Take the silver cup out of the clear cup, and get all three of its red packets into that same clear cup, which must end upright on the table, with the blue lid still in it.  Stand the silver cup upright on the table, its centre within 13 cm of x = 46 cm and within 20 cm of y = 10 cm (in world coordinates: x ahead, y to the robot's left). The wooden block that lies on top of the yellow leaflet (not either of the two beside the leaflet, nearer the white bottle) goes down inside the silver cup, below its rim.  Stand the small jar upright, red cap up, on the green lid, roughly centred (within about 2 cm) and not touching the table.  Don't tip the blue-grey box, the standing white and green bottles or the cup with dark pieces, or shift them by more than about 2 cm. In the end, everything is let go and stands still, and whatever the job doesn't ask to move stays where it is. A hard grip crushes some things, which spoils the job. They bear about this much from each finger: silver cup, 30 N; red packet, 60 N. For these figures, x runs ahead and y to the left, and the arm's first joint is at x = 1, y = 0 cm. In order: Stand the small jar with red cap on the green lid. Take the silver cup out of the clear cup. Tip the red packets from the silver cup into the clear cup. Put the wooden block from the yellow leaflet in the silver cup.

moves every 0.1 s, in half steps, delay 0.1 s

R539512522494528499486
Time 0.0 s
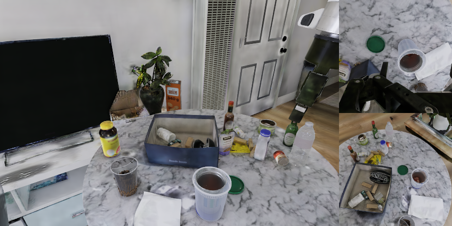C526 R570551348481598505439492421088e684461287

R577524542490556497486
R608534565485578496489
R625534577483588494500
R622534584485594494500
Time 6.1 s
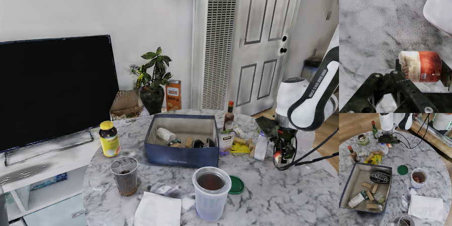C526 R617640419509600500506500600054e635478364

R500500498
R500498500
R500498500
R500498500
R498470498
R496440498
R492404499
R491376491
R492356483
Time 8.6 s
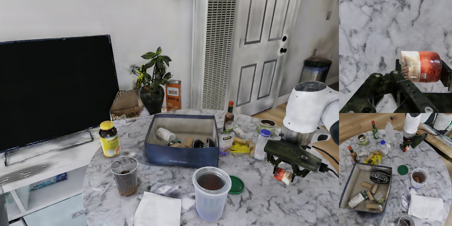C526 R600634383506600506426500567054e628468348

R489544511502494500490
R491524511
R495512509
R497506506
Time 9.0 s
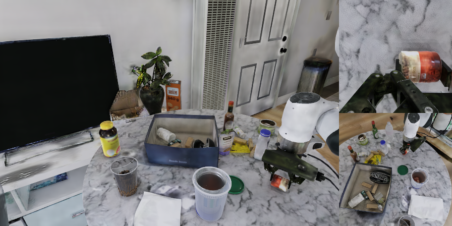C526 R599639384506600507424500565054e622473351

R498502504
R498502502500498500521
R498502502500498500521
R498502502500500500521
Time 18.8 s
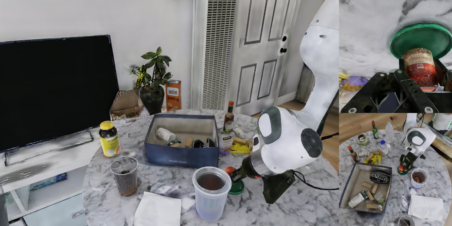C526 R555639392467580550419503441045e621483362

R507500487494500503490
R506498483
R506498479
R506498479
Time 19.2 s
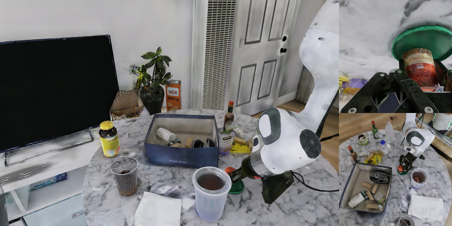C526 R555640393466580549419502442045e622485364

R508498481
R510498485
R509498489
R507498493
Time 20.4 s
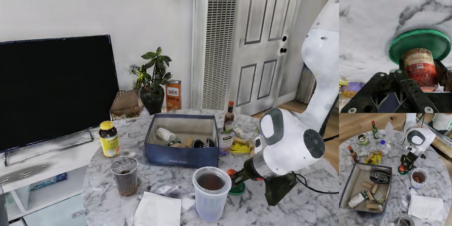C526 R556640390466581547419500441045e623484365

R500498504
R500498504
R498498504
R498498502
hold
R496498500
R496498500
R496498500
R496498500500500502527
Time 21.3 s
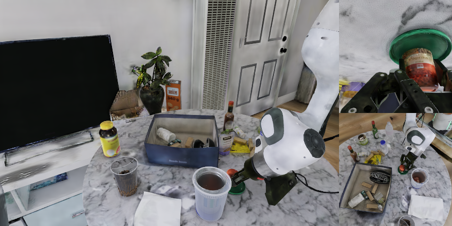C526 R556640390466581547419500441045e624484365

R496498500500500500527
R498498500500500500527
R498500498500500500520
R500502498500500500511
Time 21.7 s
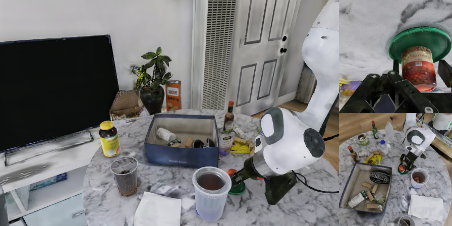C526 R555639391466581548419500441069e623484364

hold
hold
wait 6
R507474489
R514448480
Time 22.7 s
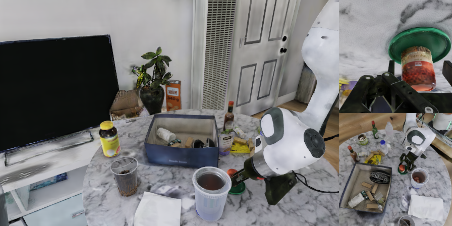C526 R556640390466581547419500441071e624483363

R519422472502494496500
R523404467503490492500e537416430
R527400467508472481500e535414418
R531404467511456469500
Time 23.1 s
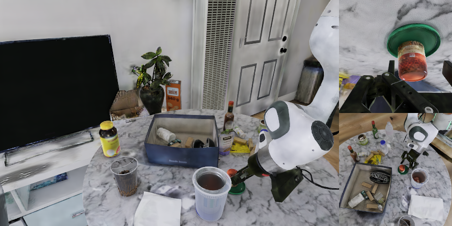C526 R557632386466582545421501438071e625477358

R533412466512442459500
R529418467513432452500
R516422462513424452500
R508432465511426457500
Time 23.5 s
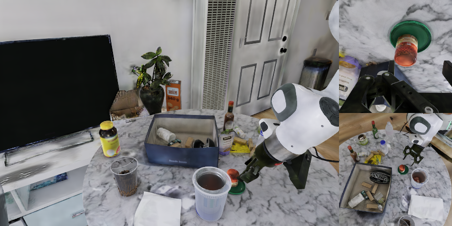C526 R561620379471588538448518417071e628467346

R503446474511440467500
R501456476509446471500
R502468480505454475500
R500470480505454475500
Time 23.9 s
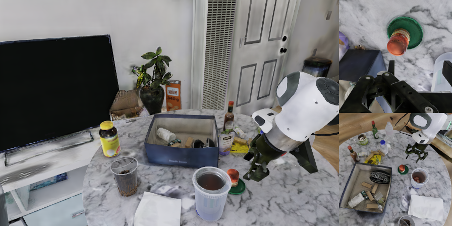C526 R560613375475591533473527407071e629463338

R498472482504456477500
R494472483504452477500
R494474483504454477500
R490472483504450477500
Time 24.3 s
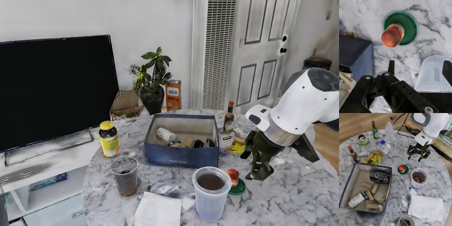C526 R558610372478593529496529404071e631461334

R492476483502452478500
R486476481502448478475
R492482485502452478475
R489482487503446475478
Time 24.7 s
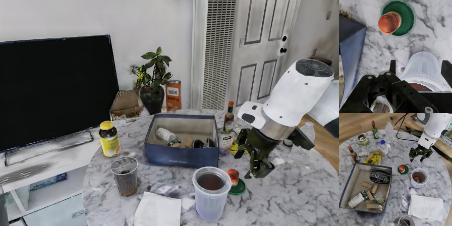C526 R553606368480595523520527406063e632459330

R495486492504454477487
R481486490501440474500
R469486489499428470500
R449486491495416468500
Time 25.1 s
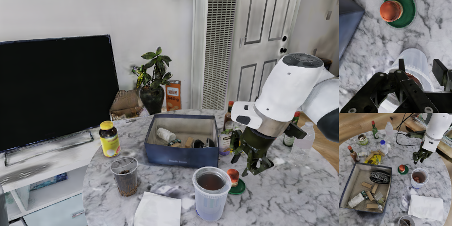C526 R549603365485597519550524417046e632458328

R435486493493408469500
R425494496489406471500
R421504498483406474500
R422512500480410478500
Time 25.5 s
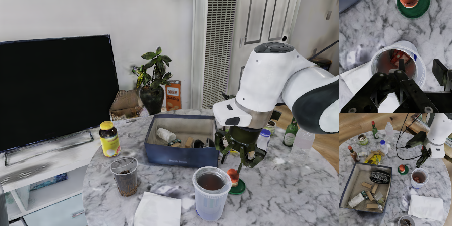C526 R541599364493599514584513448046e630460330

R420516503476416480500
R432516503478432484500
R444516504481446488500e465546568
R462512502483466492500e475534547
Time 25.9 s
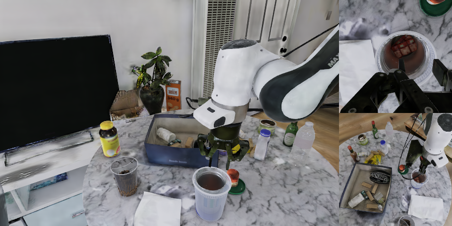C526 R532600364498600506598503481046e626464338

R476510501487480495500
R486506498490488497500
R490504497492492497500
R494504497494494497500
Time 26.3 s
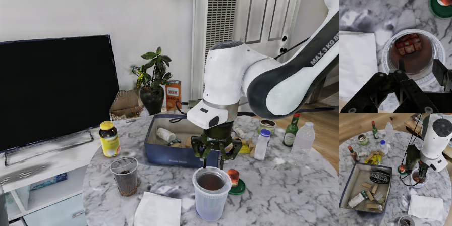C526 R530601365499600503599502487046e624466341

R494504497494494497500
R494504499494496497500
R496504500
R496504502
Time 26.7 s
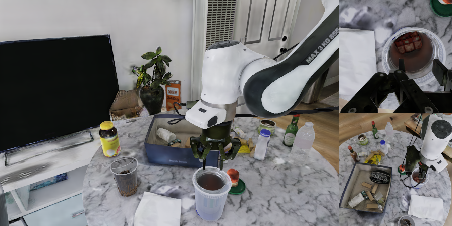C526 R529601364500600500599500489046e623467342

hold
hold
hold
R502496500
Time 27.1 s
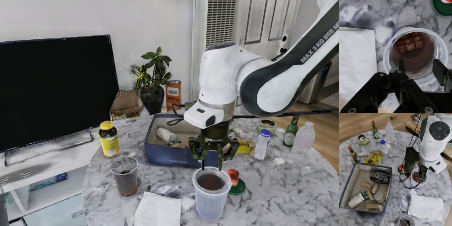C526 R529602364500600499599499489046e623468343

R502496500
R502496500
R502496500
R502496500
R502496500
R502496500
R502496500
R502496500
R502498500
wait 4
R504524498
R504550496
R504566496
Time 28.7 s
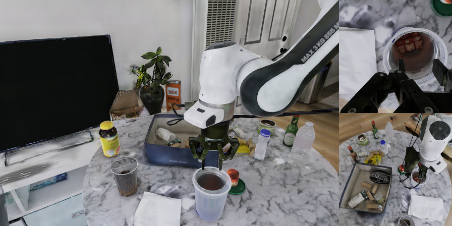C526 R530602364501600500599499490046e622468344

R496580498
R490578499
R486572501501500506500
R484556502501502506500
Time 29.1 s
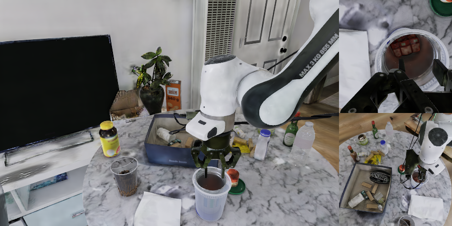C526 R532611364503600500599497490046e620471346

R482542502501502506500
R480528502501502506500
R480520504501502506500
R481516506501502506500
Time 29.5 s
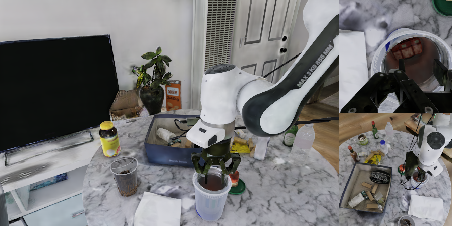C526 R532614363503600499599497490046e618473348

R481516506501502506500
R484516504
R490514501
R494508501
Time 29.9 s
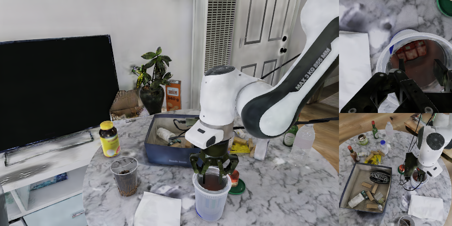C526 R530616364501600500599499489046e618474349

R496502500
hold
R500496500
R502496500
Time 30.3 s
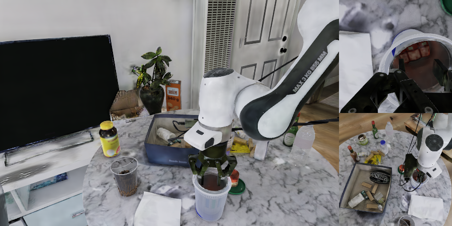C526 R529617364500600499599500489046e617475350

R504498500
R504498500
R504498500
R504498500
R504498500
R504498500
R504498500
R504498500
R504498500
R504498500
R504498500
R504498500
R504498500
R504498500
R504498502
R502498502
hold
R500500500500500500516
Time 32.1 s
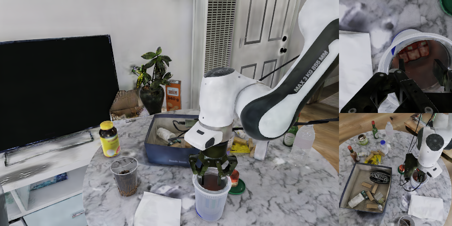C526 R529616364500600500599500489046e617475349

R500500500500500500516
R500500500500500500513
hold
hold
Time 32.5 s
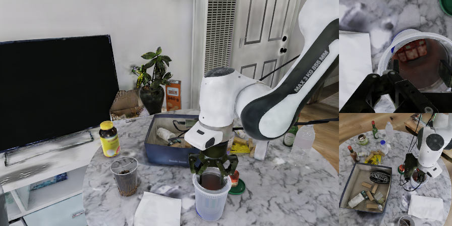C526 R529616364500600500599500489060e617475349

hold
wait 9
R500500500500500500493
R500500500500500500493
R500500500500500500493
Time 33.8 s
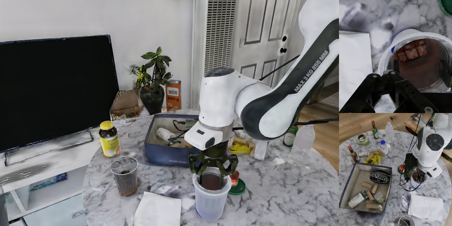C526 R529616364500600500599500489053e617475349

hold
hold
hold
R500500500
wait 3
R500500500500500500508
R500500500500500500508
R500500500500500500506
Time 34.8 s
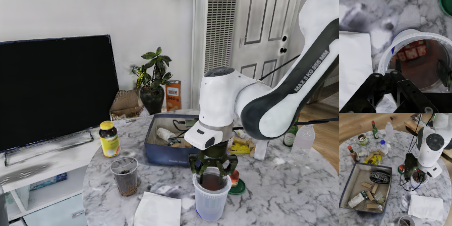C526 R529616364500600500599500489057e617475349

hold
hold
hold
hold
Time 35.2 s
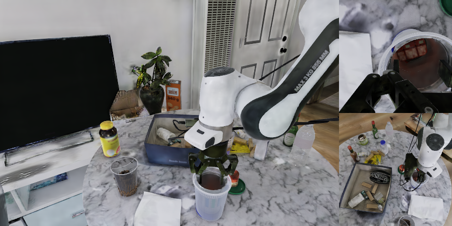C526 R529616364500600500599500489060e617475349

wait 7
R500500500500500500494
R500500500500500500494
R500500500500500500494
hold
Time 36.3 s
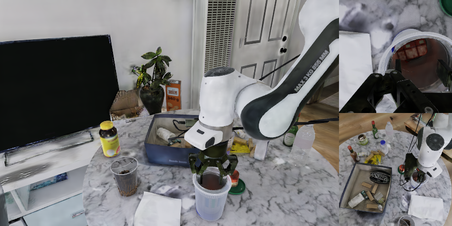C526 R529616364500600500599500489054e617475349

hold
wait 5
R500500500500500500507
R500500500500500500507
R500500500500500500505
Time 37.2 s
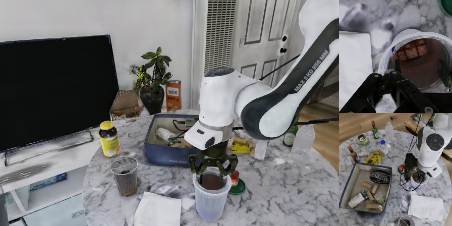C526 R529616364500600500599500489058e617475349

hold
hold
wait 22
R500500500500500500494
R500500500500500500494
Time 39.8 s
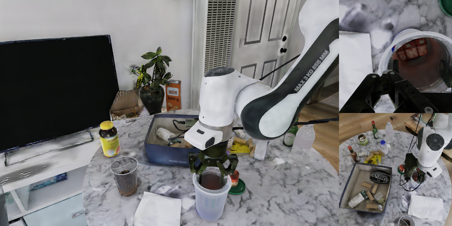C526 R529616364500600500599500489061e617475349

R500500500500500500494
hold
hold
hold
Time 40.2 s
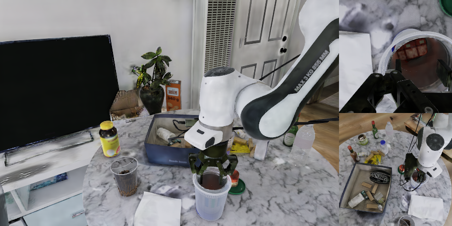C526 R529616364500600500599500489054e617475349

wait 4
R500500500500500500507
R500500500500500500507
R500500500500500500505
hold
hold
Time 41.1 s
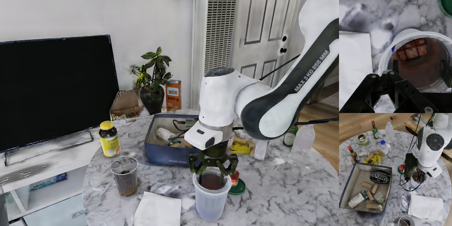C526 R529616364500600500599500489061e617474349

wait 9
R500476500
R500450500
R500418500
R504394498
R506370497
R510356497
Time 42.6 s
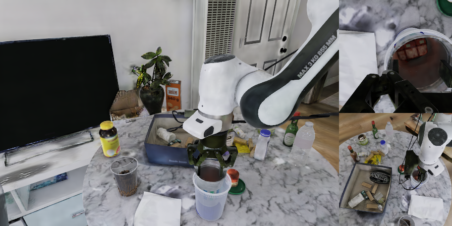C526 R528604365500600500599501487061e622469344

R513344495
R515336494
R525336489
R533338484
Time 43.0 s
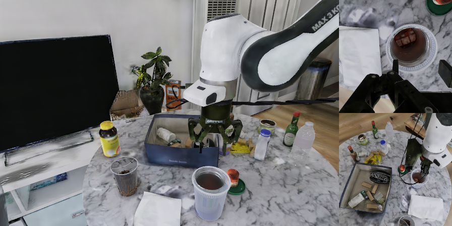C526 R529585365500600501599500487061e629462334

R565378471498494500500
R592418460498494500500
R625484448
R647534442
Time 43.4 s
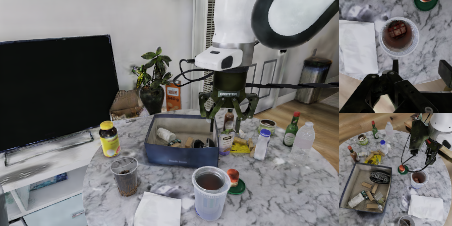C526 R538567359501600499599499487061e637455313

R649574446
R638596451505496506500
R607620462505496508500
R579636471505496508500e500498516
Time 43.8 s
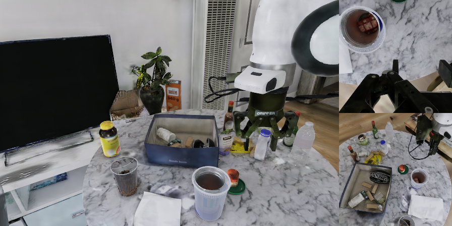C526 R560581351504600499599496487061e642454300

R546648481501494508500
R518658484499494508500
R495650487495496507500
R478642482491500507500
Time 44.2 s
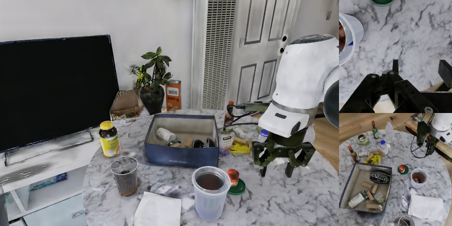C526 R571602351504600506599497490061e640455308

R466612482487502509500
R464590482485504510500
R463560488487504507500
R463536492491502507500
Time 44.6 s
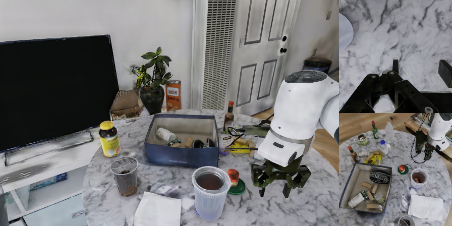C526 R571616350503600503599498490061e633458327

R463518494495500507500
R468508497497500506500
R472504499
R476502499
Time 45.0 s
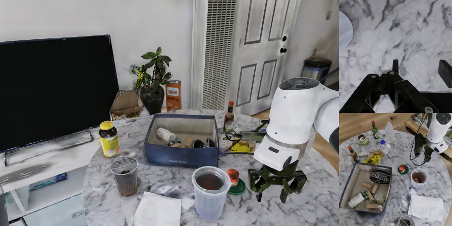C526 R569619349502600500599498489061e631460334

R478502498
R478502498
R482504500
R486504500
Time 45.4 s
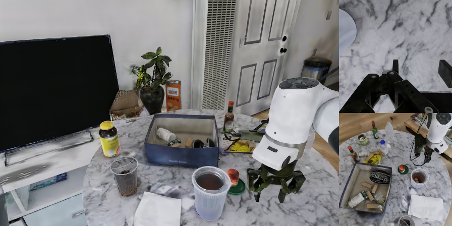C526 R567619349500600500599500489061e631461334

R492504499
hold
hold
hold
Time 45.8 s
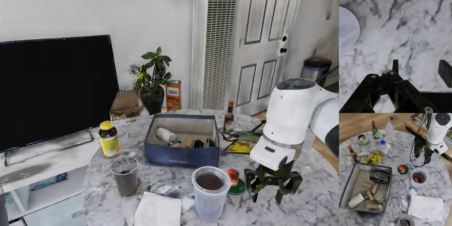C526 R566620349500600499599500489061e630461335

hold
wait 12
R477460511502500500485
R450422521502500500485
R421404535502498498488
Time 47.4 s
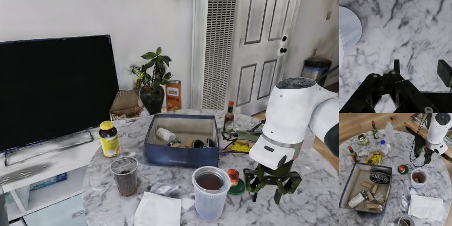C526 R563617349498600499599502487049e631461334

R404400546502496496500
R389422550499496494500
R379448549495496494500
R376480545491496495500
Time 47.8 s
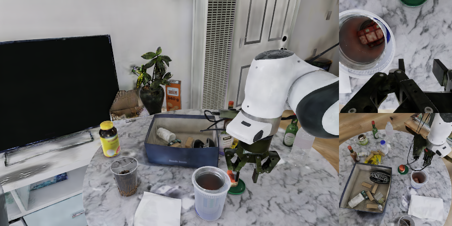C526 R547601357498600505599502489046e631460330

R376508541489498495500
R399528533487500495500
R420538525487502495500
R451534513489502495500
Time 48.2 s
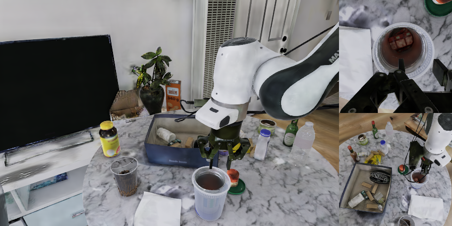C526 R531600363497600504599503490046e626464338

R475526507491502495500
R490518501493500495500
R498512500495500494500
R500510500495500494500
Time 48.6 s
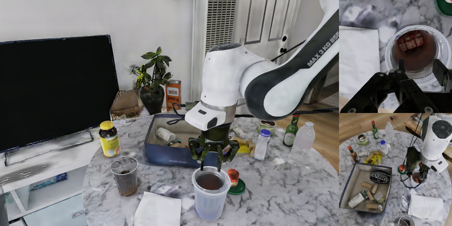C526 R528602364497600502599503489046e623468343

R502510500495500492500
R500508500495500494500
R498508500
R498506500
